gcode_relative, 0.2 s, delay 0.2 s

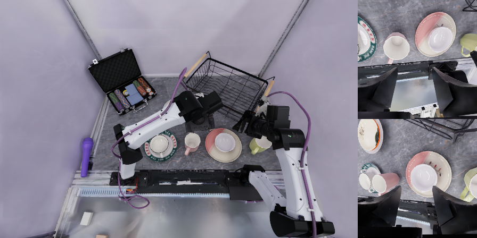R 198 -255 212, 63 23 -74, -11 -92 -38, 64. L 182 -66 241, 33 -19 -92, 5 -97 22, 68. Camera -110 15 851, 49 3 -87, 1 -100 -3

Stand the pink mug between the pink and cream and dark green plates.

T1 G91 G1 X0.0 Y0.0 Z0.0 A0.0 B0.0 C0.0 S65.1
T2 G91 G1 X0.0 Y0.0 Z0.0 A0.0 B0.0 C0.0 S68.0
